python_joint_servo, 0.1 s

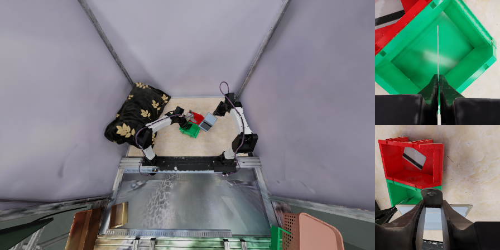R joints 2 88 85 -54 -13 35, 363 -234 229, 51 25 -82, -36 -80 -48, 20. L joints -36 101 72 -28 24 22, 303 14 114, 16 -62 -76, -92 -38 11, 1. Camera -165 -26 972, 49 3 -87, 0 -100 -4
right.servo_j([0.029, 1.532, 1.481, -0.940, -0.231, 0.618])
right.gripper.move(0.020)
left.servo_j([-0.631, 1.757, 1.264, -0.493, 0.420, 0.385])
left.gripper.move(0.001)

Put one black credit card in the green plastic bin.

right.gripper.move(0.015)
left.servo_j([-0.618, 1.797, 1.224, -0.424, 0.429, 0.391])
left.gripper.move(0.000)
